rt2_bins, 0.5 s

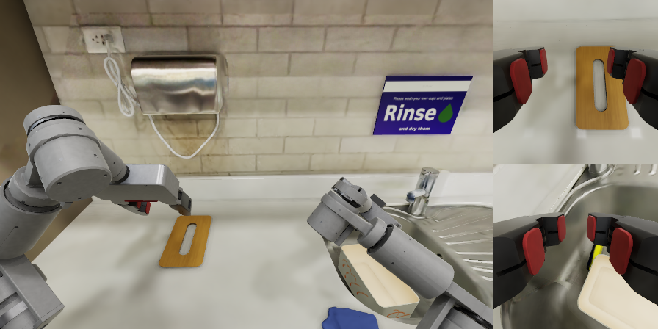R 766 -451 24, 58 -55 -60, -80 -52 -30, 47. L 711 238 112, 64 -1 -77, -6 -100 -4, 106. Base. Camera 124 -1 547, 90 -1 -44, -2 -100 -1

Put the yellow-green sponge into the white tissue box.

0 112 133 118 168 144 123 140 128 128 128 128 128 128 0 128 128 128
